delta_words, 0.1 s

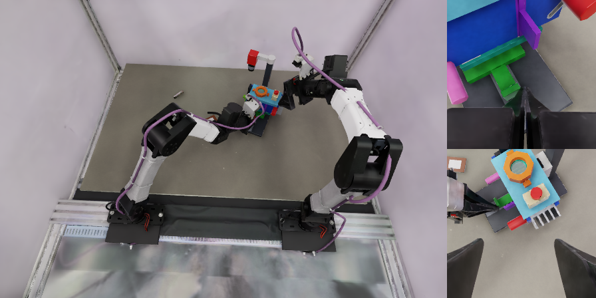R 254 656 589, -52 61 60, 79 8 61, 86. L 144 830 600, 74 35 57, 61 -2 -79, 0. Camera 869, 1 87 49, 100 -2 0

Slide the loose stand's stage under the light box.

R open 1 L left 4 up 3 away 10 tipaway 1 tipleft 1
